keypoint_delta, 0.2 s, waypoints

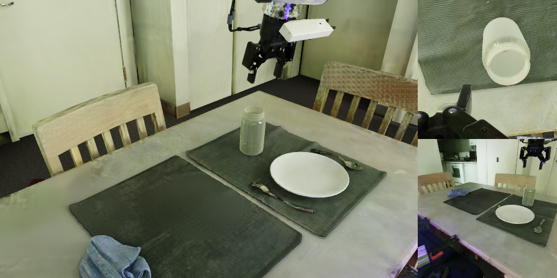R 142 336 878, -13 99 10, -82 -5 -56, 87. Camera 565, 0 50 86, 100 0 0

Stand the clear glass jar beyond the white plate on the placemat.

R502500499509498503502502498
